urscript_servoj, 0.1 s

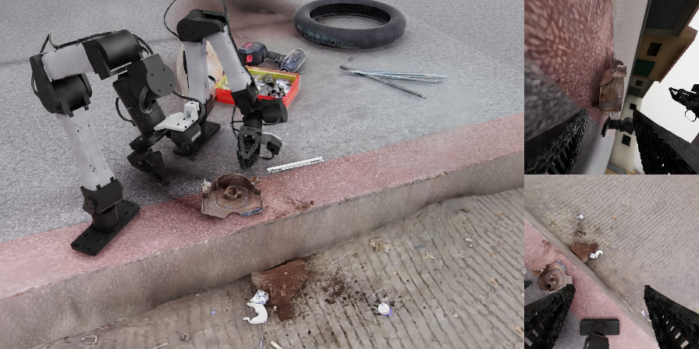R joints -14 78 100 -84 -6 -12, 279 -282 312, 48 -1 -88, -2 -100 1, 94. L joints 10 89 22 -5 70 -27, 232 108 62, 26 -91 -31, 21 -26 94, 62. Camera 754 -940 881, -33 73 -59, 91 41 0
servoj([-0.2486, 1.3583, 1.7394, -1.4619, -0.0981, -0.2103]) # right
rq_move(0) # right
servoj([0.1771, 1.5602, 0.3914, -0.0820, 1.2277, -0.4628]) # left
rq_move(88) # left

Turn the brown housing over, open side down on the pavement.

servoj([0.1757, 1.5659, 0.3982, -0.0929, 1.2656, -0.4540]) # left
rq_move(85) # left
